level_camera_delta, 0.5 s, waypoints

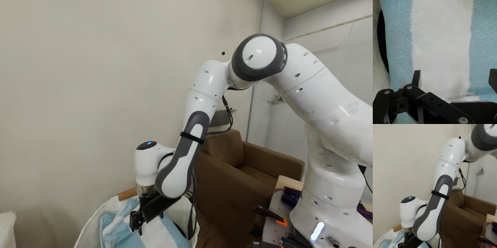R -133 507 388, 1 100 -1, -72 0 -70, 88. Camera 446, 0 22 98, 100 -1 0

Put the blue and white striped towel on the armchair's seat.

R490563493500500500500
